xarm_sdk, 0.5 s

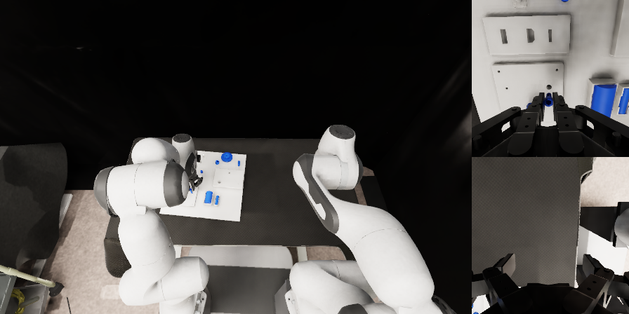R 320 -251 308, -3 1 -100, -100 1 3, 85. L 460 257 66, -14 2 -99, -11 -99 0, 11. Camera -154 41 1202, 57 0 -82, 0 -100 0
right.set_servo_cartesian([320.1, -251.5, 308.1, 178.3, 0.3, -90.8])
right.set_gripper_position(849)
left.set_servo_cartesian([460.0, 256.6, 65.9, -179.9, 8.1, -6.0])
left.set_gripper_position(111)

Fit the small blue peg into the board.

left.set_servo_cartesian([460.6, 255.9, 61.3, -180.7, 7.0, -5.8])
left.set_gripper_position(3)
